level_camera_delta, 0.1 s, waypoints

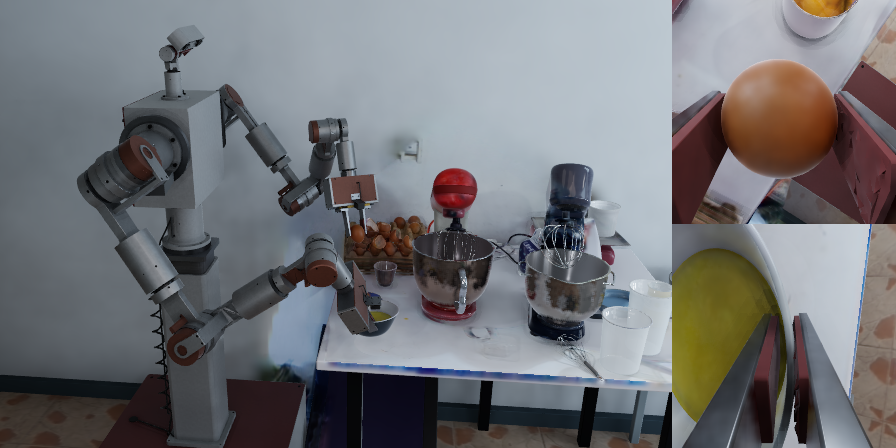R 87 791 1446, 42 84 34, 1 37 -93, 5. L 58 677 1798, 13 93 -35, -88 -5 -46, 42. Camera 886, 0 34 94, 100 0 0

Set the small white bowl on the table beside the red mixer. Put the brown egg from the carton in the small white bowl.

R499500509501500499495 L502509464492504496494
